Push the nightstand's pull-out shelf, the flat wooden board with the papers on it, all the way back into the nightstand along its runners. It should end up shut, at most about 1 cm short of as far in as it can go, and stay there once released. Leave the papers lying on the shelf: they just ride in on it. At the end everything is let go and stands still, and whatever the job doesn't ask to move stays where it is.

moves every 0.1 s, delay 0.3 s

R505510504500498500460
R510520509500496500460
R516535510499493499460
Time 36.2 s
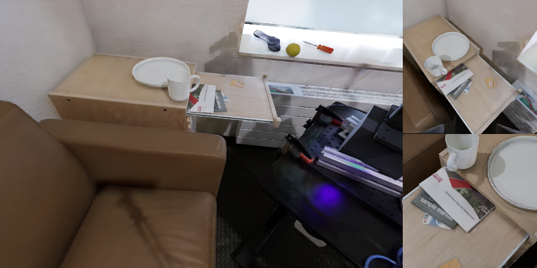C545 R573519403444566550569504572075

R519550507496490496463
R517554505496487496484
R516553504496486497500
R515552503496485497500
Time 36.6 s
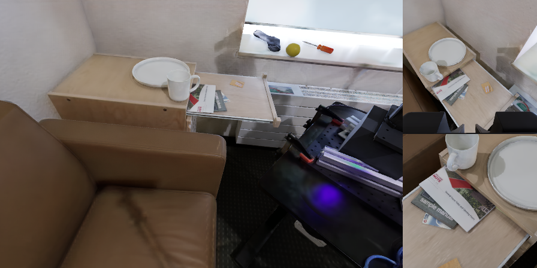C545 R576521408442562553569503572008

R514554503496485497500
R513556503495485497500
R514559502494485497500
R514559501494486497500
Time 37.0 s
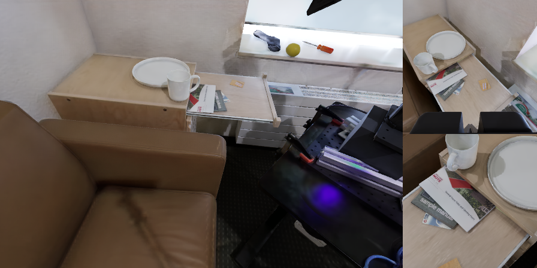C545 R582532413438561549564502577000

R514557501495486498500
R514557500495486499500
R514557499495486499500
R514557498495486499500
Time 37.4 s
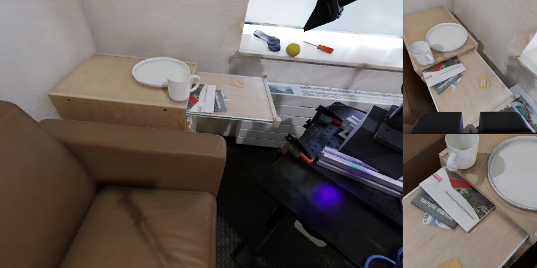C545 R588546419434562542555501583000

R513556497495486499500
R513555497496486500500
R512554497496486500500
R512554496496486500500
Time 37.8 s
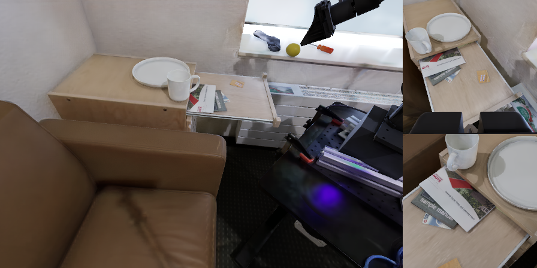C545 R593558424432563537548502587000

R511553497497487500500
R510549501498487501500
R509546504499488502500
R509543508501488502500
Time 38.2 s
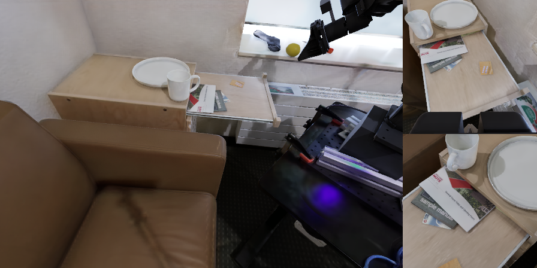C545 R597573426429565528539504592000

R508542508502488502500
R508543508502488502500
R507544507501488502500
R507545505501488502500
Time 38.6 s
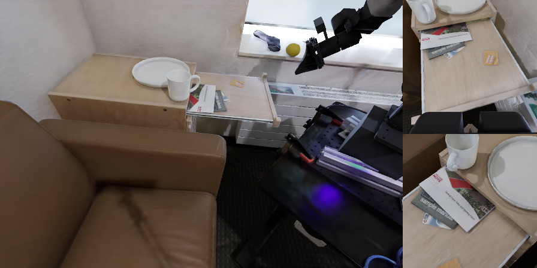C545 R602587429427565520531506595000

R506545503500489502500
R505547501500489502500
R504547500500489502500
R501548499499489502500
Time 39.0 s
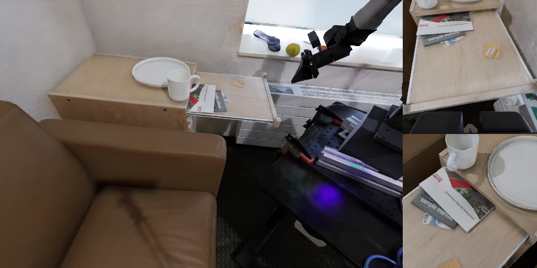C545 R605600434425565514521504598000

R499548498499490502500
R494548498499493502500
R491548495499496502500
R480539493498498502500
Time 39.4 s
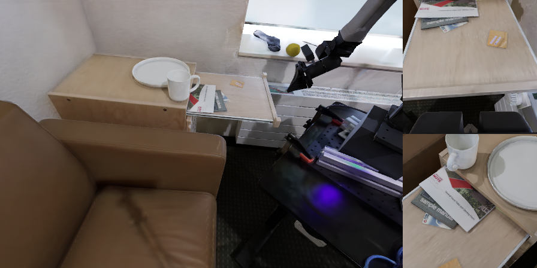C545 R606614437424565507512504599000

R470529490496498502500
R464519487494498502500
R466514487493500502500
R473513485492501502500
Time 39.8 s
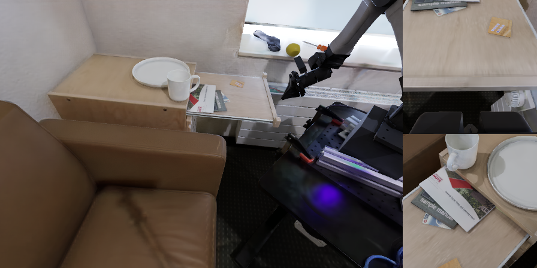C545 R604626440424564507508499600000

R477514484491502502500
R474515483491502502500
R470515484492501502500
R461515484492500503500
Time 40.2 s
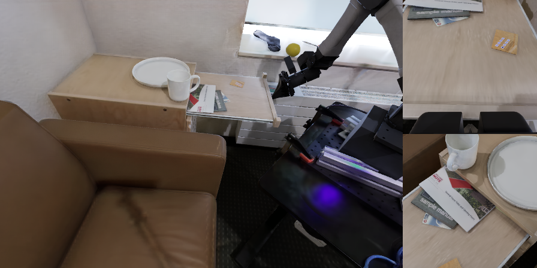C545 R594626442422562506506497600000

R457515484492500503500
R455516484491501504500
R455516485491501503500
R456516484490501503500
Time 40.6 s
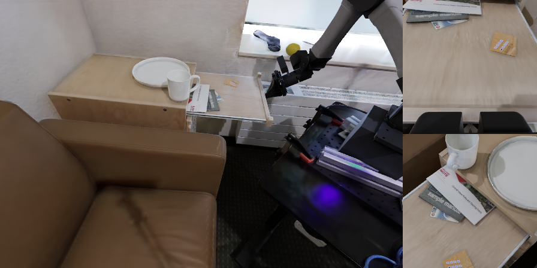C545 R584627443420560507507497600000

R457516485491501503500
R458516485491501503500
R458517484491501503500
R458517485491501503500
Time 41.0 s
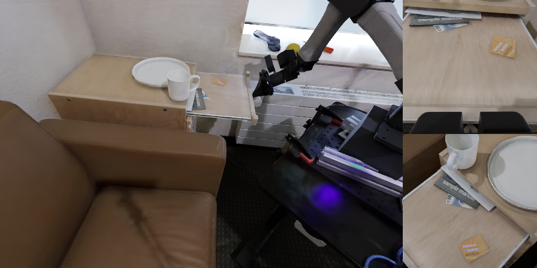C545 R570627444417556507506497600000

R457517485491501502500
R457517485492501502500
R457518485492501502500
R458518485492500502500
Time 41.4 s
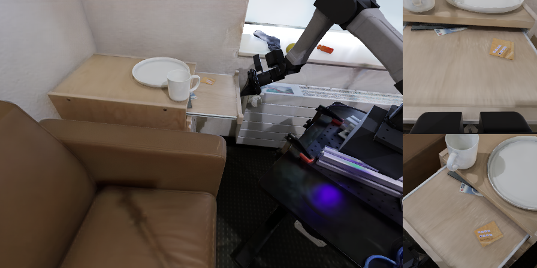C545 R554627446415552507506498600000

R458518485492500502500
R458518485493500503500
R458519485493500503500
R458519485493500502500
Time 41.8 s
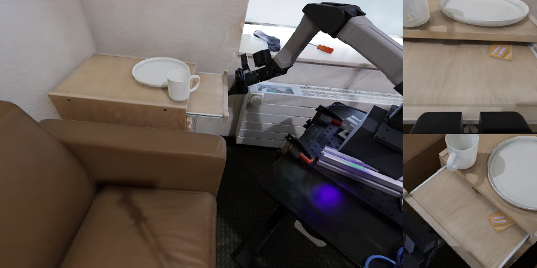C545 R541627447413549507507498600000

R458519486494500502500
R461519486494500501500
R465519485494500500500
R471520485494500500500
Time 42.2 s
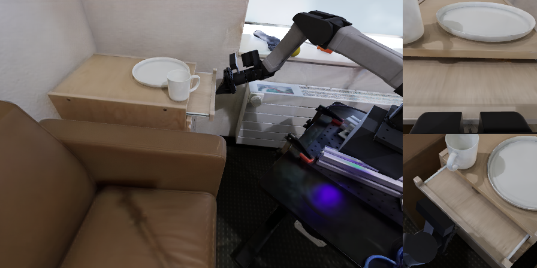C545 R527627448410544507507499600000

R483520484494499499500
R488522485494500499500
R492524486494500498500
R495527487494501497500
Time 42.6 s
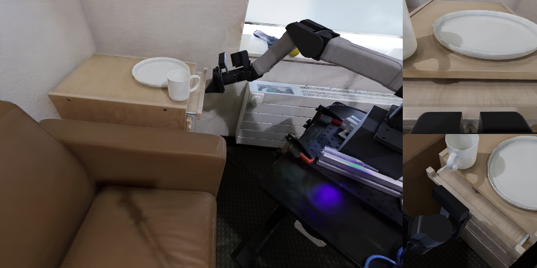C545 R515627448409540507507499600000

R497530486493501496500
R497530485494501496500
R497529486494501497500
R498528486494500497500
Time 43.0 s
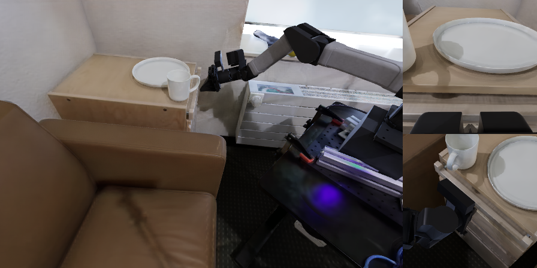C545 R510625449408538506506499600000

R498528486494500496500
R501528486494501496500
R503528486495501496500
R504528485495501496500
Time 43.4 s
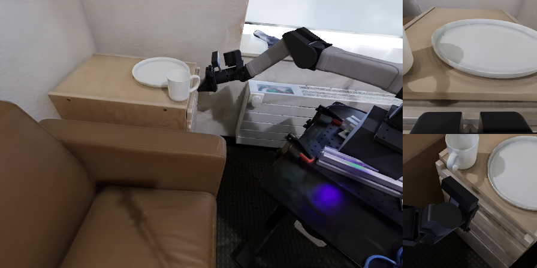C545 R507625449407537506506499600000

R504528485495500496500
R504528485495500496500
R504528485496500496500
R504527485496500496500
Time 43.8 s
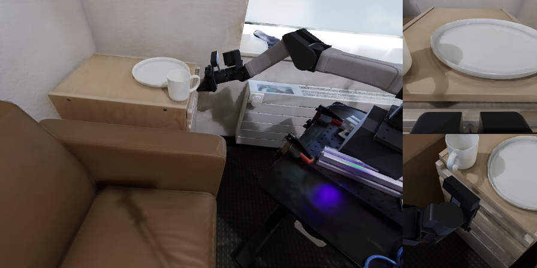C545 R507625449407537506506500600000

R504527485496500496500
R519525484496500496540
R533522483496500496540
R545515481495500495540
R544491491497499497540
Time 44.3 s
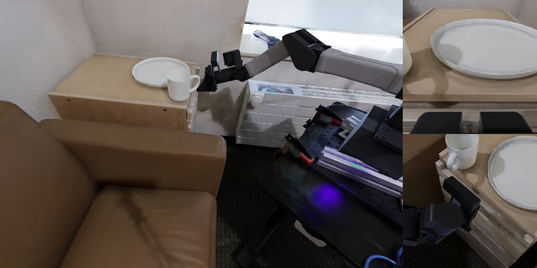C545 R507626449407536506506500600004

R536461506502499501526
R529443513505498504514
R523439509506497505500
R522445502504497504500
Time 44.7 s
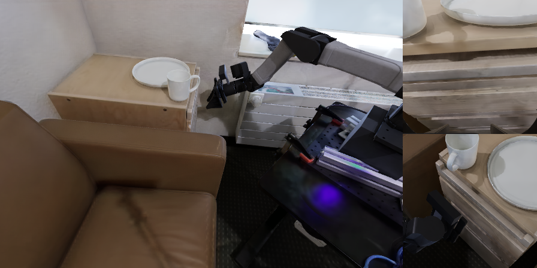C545 R521636440411544503508509599068

R516465497502497502500
R510482495501497501500
R506491495500497500500
R506494494
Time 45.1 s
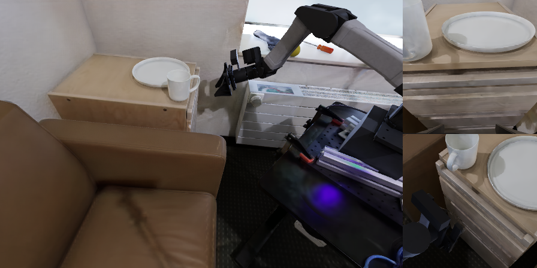C545 R528620444409541506509505599074

R505493496
R505493496
R503493498
R502493501
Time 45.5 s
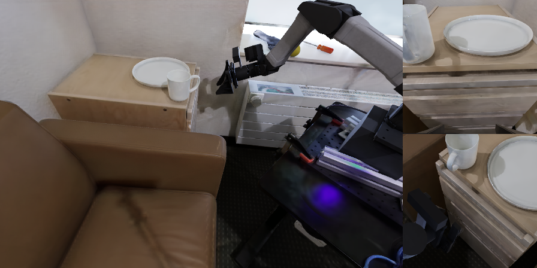C545 R529618443409541505508505600074

R501495502
R501498500
hold
R501502498
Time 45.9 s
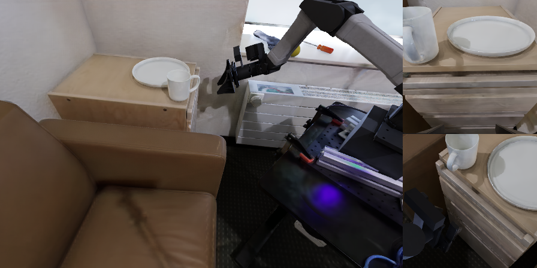C545 R530617443409541504506505600074

hold
hold
hold
hold
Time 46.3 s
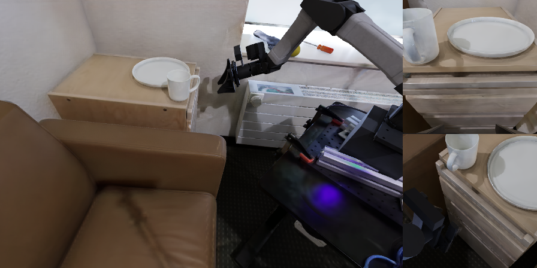C545 R530616443409541504506505600074

hold
hold
hold
hold
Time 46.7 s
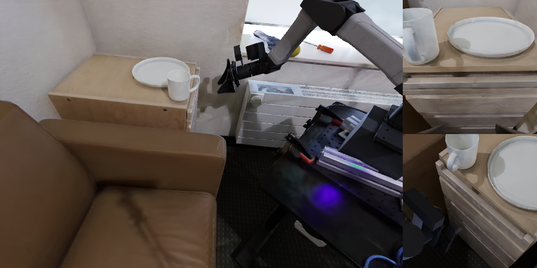C545 R530616443409541504506505600074

hold
hold
hold
hold
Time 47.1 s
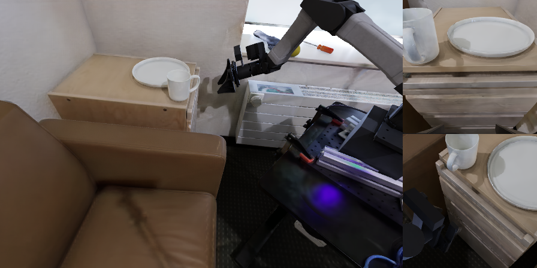C545 R530616443409541504506505600074

hold
hold
hold
hold
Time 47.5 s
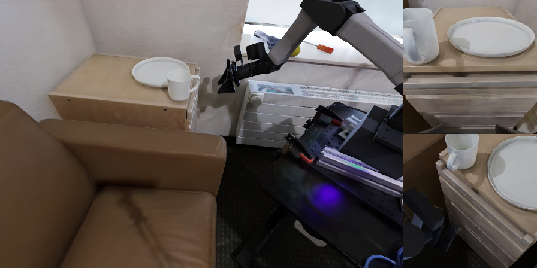C545 R530616443409541504506505600074

done
